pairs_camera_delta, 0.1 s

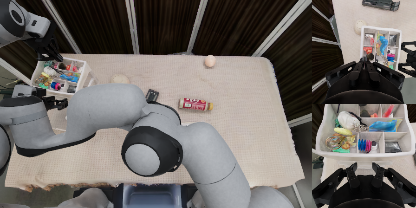R -436 -19 752, 11 -24 97, 98 18 -7, 54. L -413 -195 709, 14 35 93, -17 93 -32, 1. Camera 843, 0 -37 -93

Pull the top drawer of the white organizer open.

R: position x=+2 y=-1 z=-4 rotation rx=+0.6 ry=+0.2 rz=+0.5 grip=+8 | L: position x=+2 y=+19 z=+23 rotation rx=-2.0 ry=+0.7 rz=+0.6 grip=-1
